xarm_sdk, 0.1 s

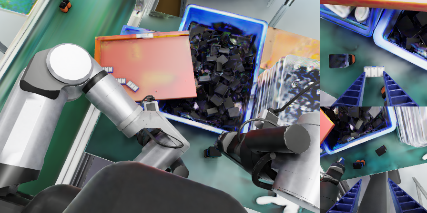R 257 -157 261, 16 14 -98, -29 -94 -18, 57. L 296 55 85, 38 21 -90, 47 -88 0, 37. Camera 143 -10 835, 30 10 -95, 30 -95 0
right.set_servo_cartesian([256.6, -156.8, 260.9, -169.7, -6.5, -18.1])
right.set_gripper_position(472)
left.set_servo_cartesian([295.6, 54.6, 84.6, -179.9, -25.8, 28.3])
left.set_gripper_position(306)

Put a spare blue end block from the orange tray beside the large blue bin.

right.set_servo_cartesian([256.3, -157.0, 260.7, -169.7, -6.5, -18.1])
right.set_gripper_position(475)
left.set_servo_cartesian([295.3, 55.4, 68.6, -179.7, -25.7, 28.5])
left.set_gripper_position(205)
